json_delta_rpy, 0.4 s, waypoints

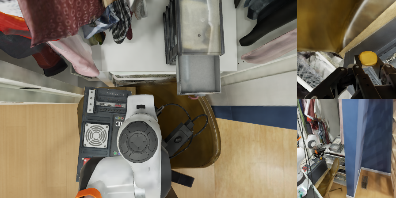R 329 251 6, 4 -9 -100, -94 35 -7, 27. Camera 372 317 731, 5 -7 -100, 37 -93 8

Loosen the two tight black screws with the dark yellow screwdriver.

{"arm": {"position": {"x": 51.0, "y": 31.7, "z": 18.3}, "rotation": {"roll": 8.2, "pitch": -3.1, "yaw": -30.5}, "grip": 0.00}}
